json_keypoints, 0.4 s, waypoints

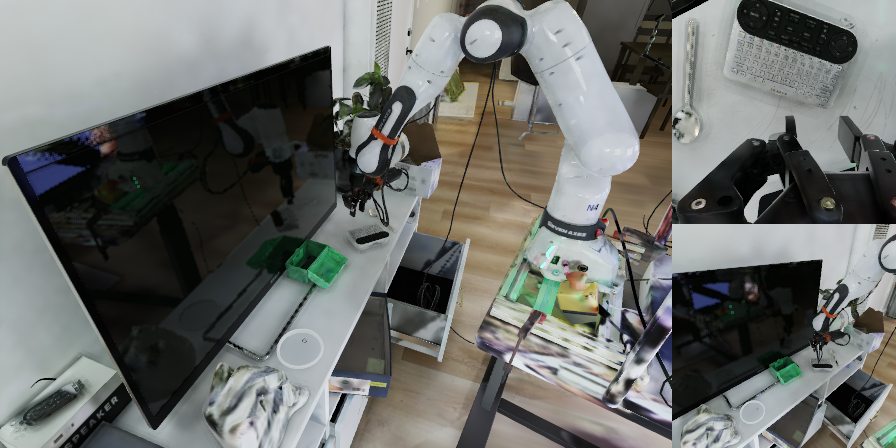R 593 30 622, 9 -2 -100, 19 98 -1, 40. Camera 12 960 1301, 49 -67 -56, -81 -58 0
{"arm": {"points": [582.2, 32.5, 741.7, 587.0, 0.2, 622.4, 598.2, 59.1, 622.0]}}

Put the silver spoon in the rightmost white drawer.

{"arm": {"points": [576.2, -119.7, 737.5, 567.6, -143.7, 617.4, 587.3, -96.4, 617.5]}}
